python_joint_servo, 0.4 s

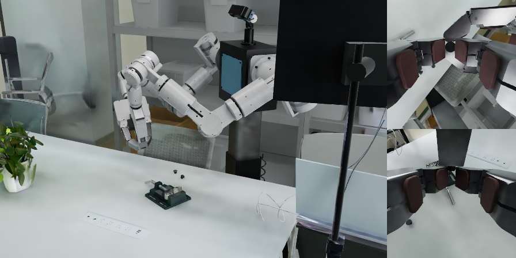R joints 143 -96 71 77 64 -92 143, 529 40 169, 1 85 -53, 98 -10 -14, 17. L joints -149 -95 118 -72 -64 108 -52, 532 42 193, -17 -57 -80, 0 -81 58, 21. Camera 903 1738 885, -32 -88 -34, -94 34 0
right.servo_j([2.493, -1.682, 1.244, 1.352, 1.120, -1.610, 2.503])
right.gripper.move(0.017)
left.servo_j([-2.603, -1.662, 2.065, -1.265, -1.114, 1.882, -0.908])
left.gripper.move(0.021)

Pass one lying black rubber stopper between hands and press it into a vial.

right.servo_j([2.494, -1.681, 1.244, 1.351, 1.120, -1.613, 2.502])
right.gripper.move(0.025)
